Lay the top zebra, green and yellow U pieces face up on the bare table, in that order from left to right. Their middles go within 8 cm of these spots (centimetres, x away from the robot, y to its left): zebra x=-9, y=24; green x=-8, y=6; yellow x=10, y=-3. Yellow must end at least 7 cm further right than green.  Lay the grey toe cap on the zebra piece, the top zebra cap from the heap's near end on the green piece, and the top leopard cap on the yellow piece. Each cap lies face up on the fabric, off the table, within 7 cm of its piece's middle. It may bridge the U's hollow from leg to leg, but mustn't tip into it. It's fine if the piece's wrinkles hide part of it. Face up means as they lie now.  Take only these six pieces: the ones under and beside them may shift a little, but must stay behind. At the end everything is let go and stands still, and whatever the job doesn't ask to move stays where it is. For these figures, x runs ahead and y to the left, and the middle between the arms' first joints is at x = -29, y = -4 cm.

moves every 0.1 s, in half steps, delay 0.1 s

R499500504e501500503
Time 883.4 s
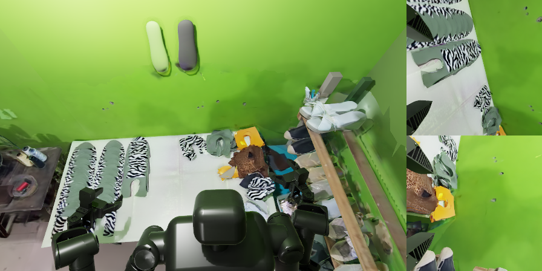C558 R587750371469527591594499533094e589773247 L397752334525559577595502468095e411742217

R496502511501502504500e501504509
R491504524502502507500e501506520
R484508537500504511500e506510530
R478512548500504513500e508512541
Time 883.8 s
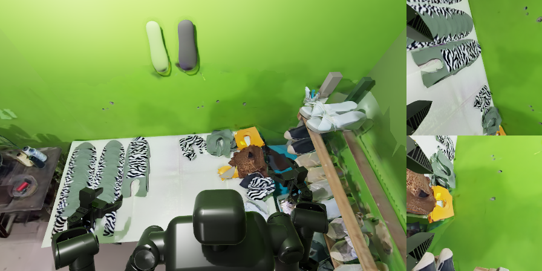C558 R586751376470525592595504530094e589774251 L397752334525559577595502468095e411742217

R470516553498504512500e508512548
R462520558495504513500e509512557
R452524561493502512500e510512561
R445530563490502511500e508510565
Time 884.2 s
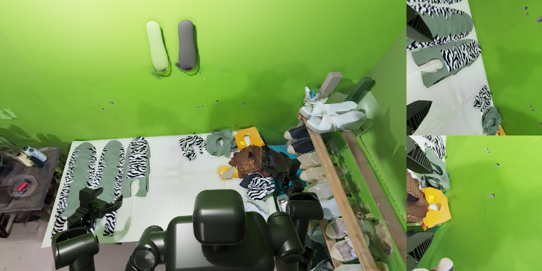C558 R579755387471525592596513526094e591776261 L397752334525559577595502468095e411742217

R440534559487502508500e510506567
R435536555486502503500e508504567
R434540548485500499500e506500564
R432542541484498496500e506498564
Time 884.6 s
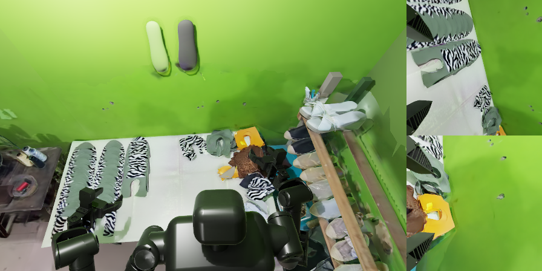C558 R567763399473534590596518522094e592777274 L397752334525559577595502468095e411742217

R436544534484500492500e505496562
R441542528485500488500e506492560
R448540519486498486500e505490555
R459538513487500484500e505490551
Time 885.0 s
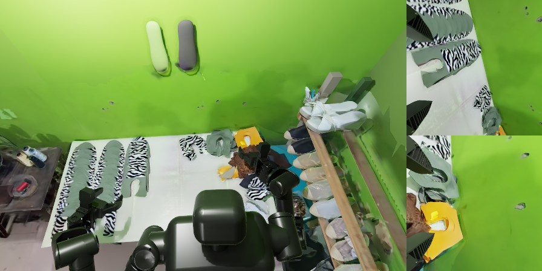C558 R556772405477546586597513519094e593776286 L397752334525559577595502468095e411742217

R467534509487500483500e504488546
R474528508489498483500e505490540
R483522506493500485500e504490531
R489516502495500490500e503494520
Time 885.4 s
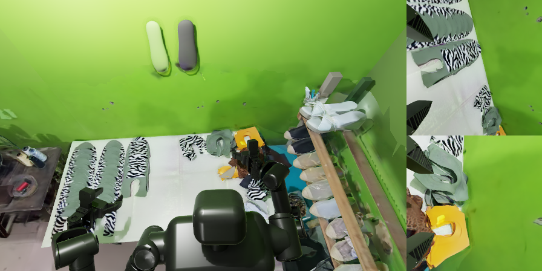C558 R551778406484555582598503517094e594774294 L397752334525559577595502468095e411742217

R491510501498498495500e502496511
Re502498505
hold
hold
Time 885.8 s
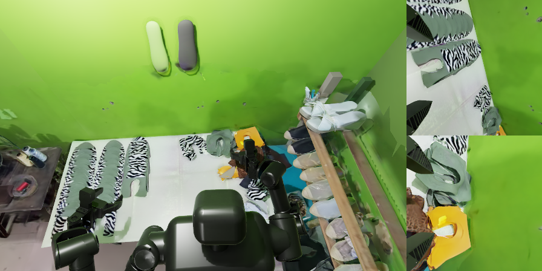C558 R550780406484556581598501518094e594773296 L397752334525559577595502468095e411742217

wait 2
R493500502e495500507
R471504509497498503500e492496521
R444508518491496507500e489490541
R422510527488494510500e487482559
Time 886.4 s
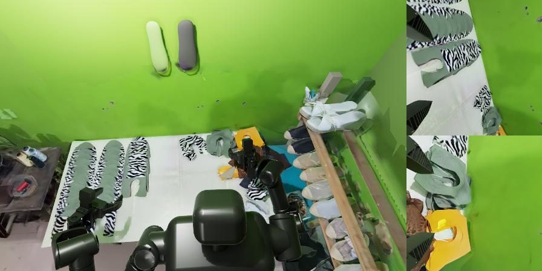C558 R544781408482558579598504519094e593772301 L397752334525559577595502468095e411742217

R411514529483494511500e483476570
R411522527478496509500e480466578
R420526528475500504500e480456584
R437532526472504496500e479448586
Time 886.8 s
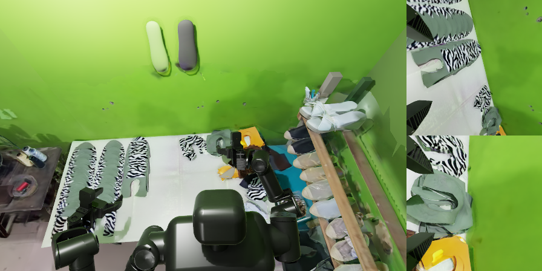C558 R526785413476568569597514520094e590765315 L397752334525559577595502468095e411742217

R460536522467508490500e478440584
R489534524468516484500e480434578
R517530523470520478500e481432570
R537522520472522477500e483434560
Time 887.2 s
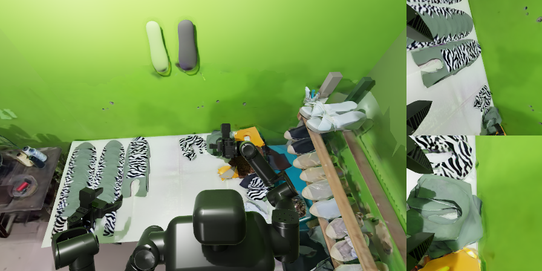C558 R522791417487583554599510509094e586754330 L397752334525559577595502468095e411742217

R550512520477524477500e487438548
R553504517480522478500e488446538
R546498513487518483500e492460527
R529498508493512491500e497476514
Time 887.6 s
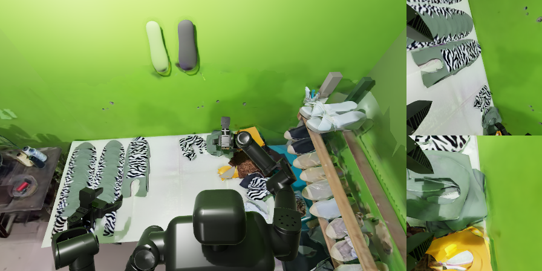C558 R533793420510592539599493491094e584743339 L397752334525559577595502468095e411742217

R511500504497504497500e498490506
R506500502
hold
hold
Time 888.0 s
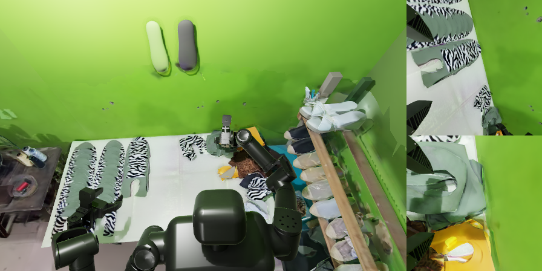C558 R534794421512592537599492489094e583740340 L397752334525559577595502468095e411742217

hold
R504508501500500500460
R507516505500502500460
R507522505500502500460
R504524501500500500470e511488504
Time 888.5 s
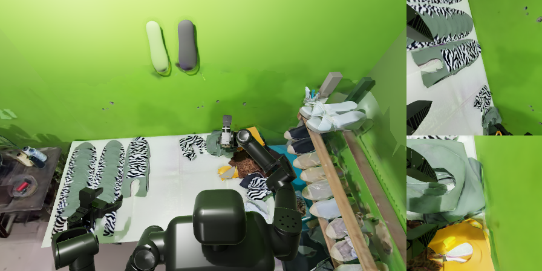C558 R535795421512592538599492488065e584740340 L397752334525559577595502468095e411742217

R501520498500500500485e513484505
R506512502501500498493
R498510499
R500508500
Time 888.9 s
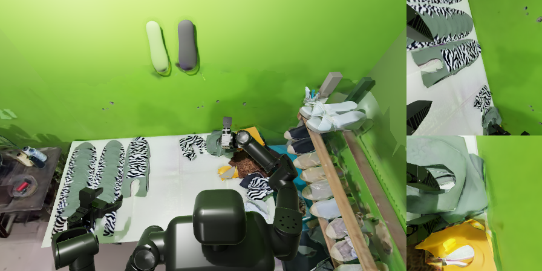C558 R536799422512592538599492488043e585739341 L397752334525559577595502468095e411742217

R498504499500500500493
R499504497500500500493e507486505
R499502497500500500489e509484505
R502498501501500498492
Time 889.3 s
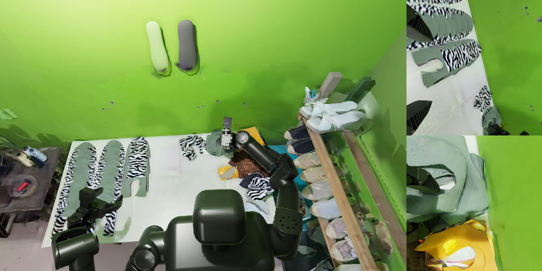C558 R535799421511592537599492488037e586738341 L397752334525559577595502468095e411742217

R500500500500500500483
R498502499500500500484
R498502499500500500485
R498500499500500500486
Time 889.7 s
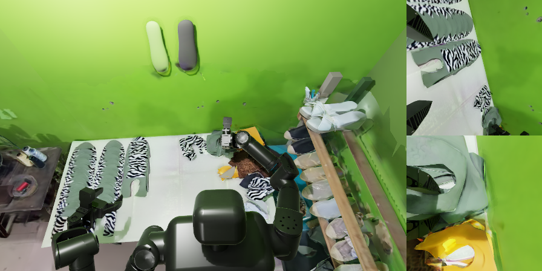C558 R536799422512592538599492488034e586737341 L397752334525559577595502468095e411742217

R498500499500500500486
R500498500
hold
R500468500
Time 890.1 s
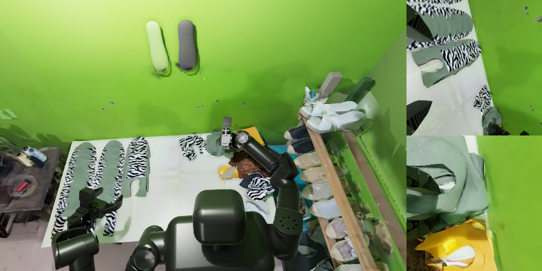C558 R535799421512592538599492488033e587736342 L397752334525559577595502468095e411742217

R500436500e515460512
R501450504e513466511
R506482506
hold
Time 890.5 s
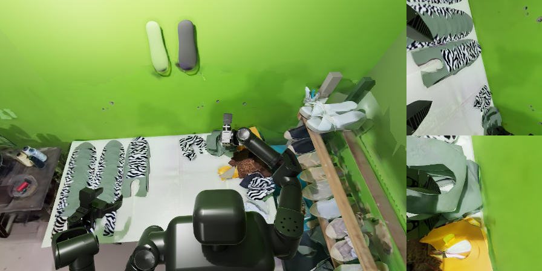C558 R535791421512592538599492488033e588732343 L397752334525559577595502468095e411742217

hold
hold
R489498496500498500490e497498501
R450498480502492501490e490498503
R398496452506482502490e481498506
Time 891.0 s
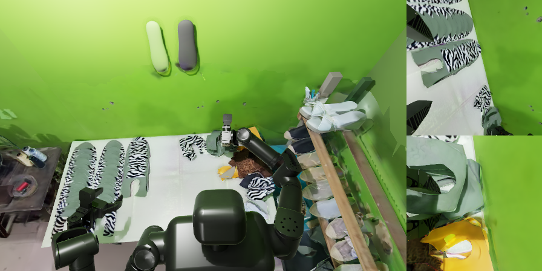C558 R532791420511592538599492490033e587732343 L397752334525559577595502468095e411742217

R355498418507472505490e472498507
R337504381504466506490e467498509
R338514343502462505490e462496510
R354524311498462506490e462496510
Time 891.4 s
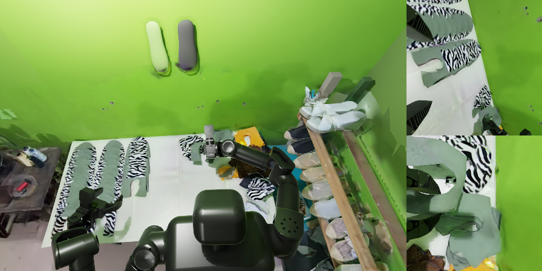C558 R500792397498590543599497511033e581732345 L397752334525559577595502468095e411742217

R386534288490462503490e463494508
R424536283487464500490e466494507
R462534295488468498490e473494505
R490530322486472497490e477494504
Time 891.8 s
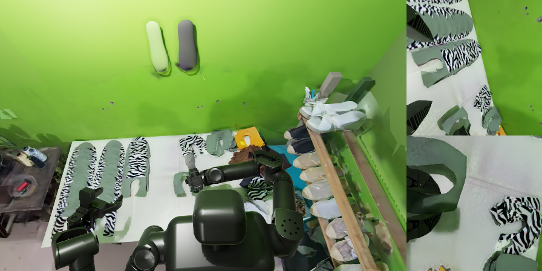C558 R483799359488593535595500532033e575731346 L397752334525559577595502468095e411742217

R506522366489480496490e484494503
R507512422492490497490e489496502
R505504468e496498501
R501500496
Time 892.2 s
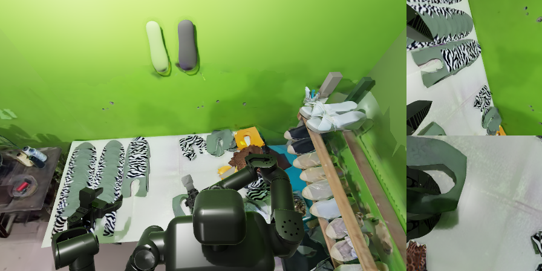C558 R484803335487595526590501543033e572730347 L397752334525559577595502468095e411742217

hold
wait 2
R499514502
R500530500
R501530498
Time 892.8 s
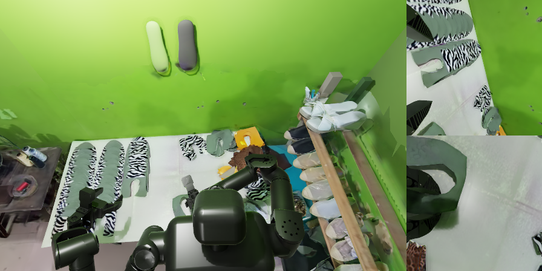C558 R484805335486595527590501543033e571730347 L397752334525559577595502468095e411742217

R499520497e490486505
R498508499500500500514e491480507
R501500503503498499512
R500500500500498500509
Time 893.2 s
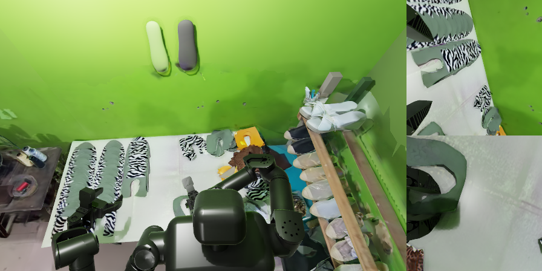C558 R484808335487595527590500543041e570730347 L397752334525559577595502468095e411742217

hold
hold
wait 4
R500488500
R500478500
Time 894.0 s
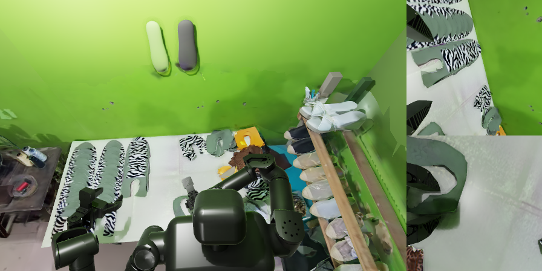C558 R484808335487596526590501543044e570729347 L397752334525559577595502468095e411742217

R501460498502500501525
R502448494502500501525
R499464496499500502518e497464509
R498488499499502502507e495472509
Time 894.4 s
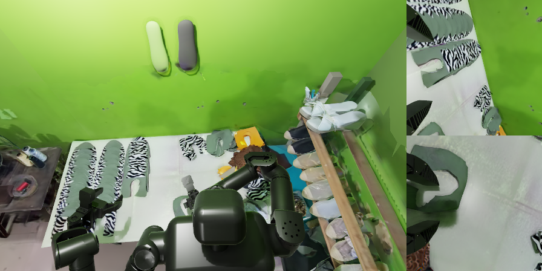C558 R484800334486596526590501543065e571726348 L397752334525559577595502468095e411742217

hold
hold
hold
hold
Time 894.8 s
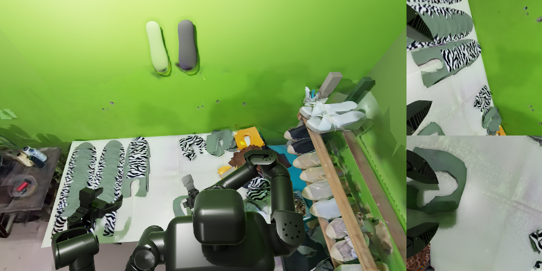C558 R484799334486595526590501543068e571722349 L397752334525559577595502468095e411742217

R499502515502500501500e504496501
R500504558508500503500e516488502
R508506618515504505500e535478502
R525504671519506507500e551468501
R553498711521506506500e563458497
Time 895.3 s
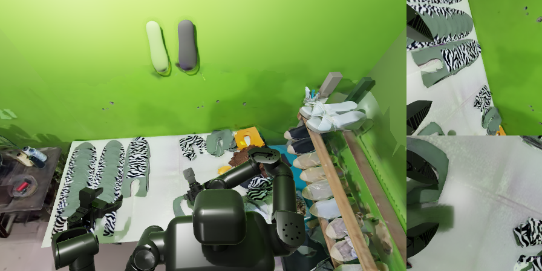C558 R485800354482592534590502543068e577718349 L397752334525559577595502468095e411742217

R590486739525510503500e570454494
R632474750524512498500e575450487
R676462741519512494500e577450481
R716448719514516490500e578452473
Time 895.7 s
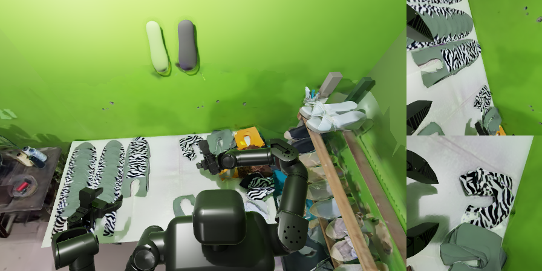C558 R504797397482586547592497540068e590710347 L397752334525559577595502468095e411742217

R739440680507520492500e575454470
R744438636502522494500e567460467
R736442594499524496500e559468466
R703452557497522497500e547476470
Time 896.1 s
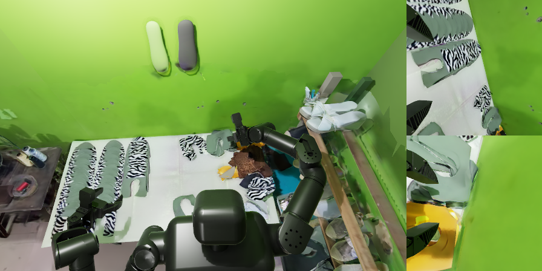C558 R552786430492585552595492529068e604702341 L397752334525559577595502468095e411742217

R654462528496518499500e534482476
R591476512497512501500e520490486
R537492505e506496494
R508500501
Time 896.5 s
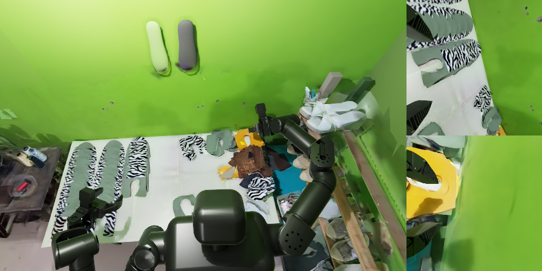C558 R578779436498586550598492519068e611698337 L397752334525559577595502468095e411742217

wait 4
L499500502e497498501
L499498508499504502500e490496505
L498496518501508503500e479490511
L501494528501512503500e469484516
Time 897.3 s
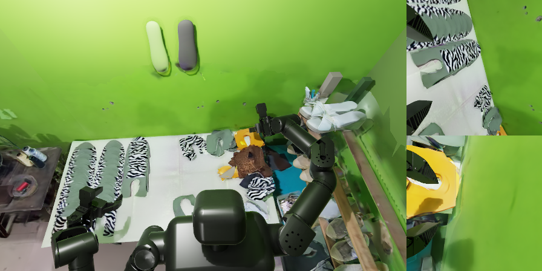C558 R579779436498586550598492518068e611698337 L397751336527559576594503465095e408741219

L502496537501514504500e459478525
L503496546500516506500e450472533
L504498553499520508500e444466542
L507500562498522510500e439460550
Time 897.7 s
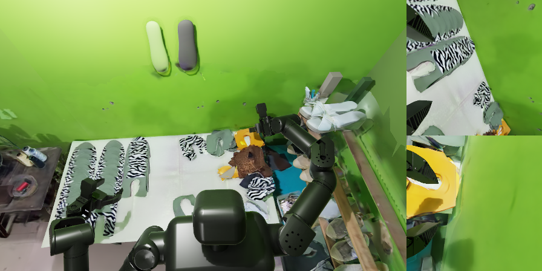C558 R579779436498586550598492518068e611698337 L397749345533560573588508454095e399736225

L514504567497524509500e438456560
L518508573496528511500e439452569
L523512577496530511500e442448579
L533520580493530512500e447444587
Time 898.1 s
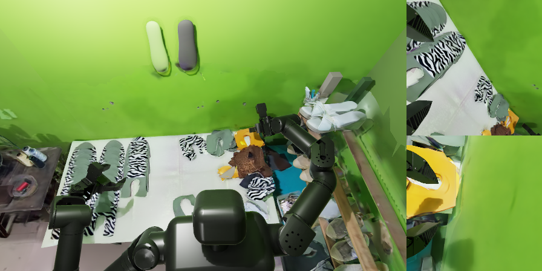C558 R579779436498586550598492518068e611698337 L401750361541564565576515437095e387726240

L539528580493532514500e454442598
L545536580494534517500e464442606
L550544578492534516500e474442612
L556550576491534518500e486442620
